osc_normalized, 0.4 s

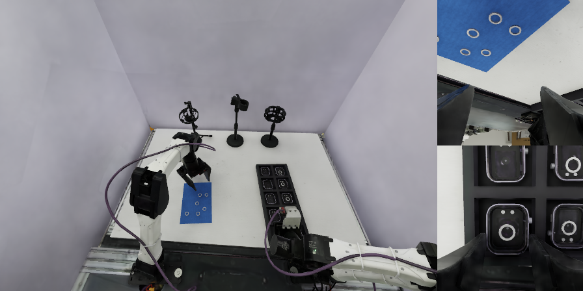R 124 -194 50, 70 -1 -71, 0 -100 1, 43. L 332 145 108, -13 -10 -99, 63 -78 0, 70. Camera -77 43 832, 66 2 -75, 0 -100 -3

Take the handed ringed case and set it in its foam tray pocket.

[-0.006, -0.013, -0.063, -0.010, -0.001, 0.002, 1.00, 0.000, 0.000, 0.000, 0.000, 0.000, 0.000, -0.59]
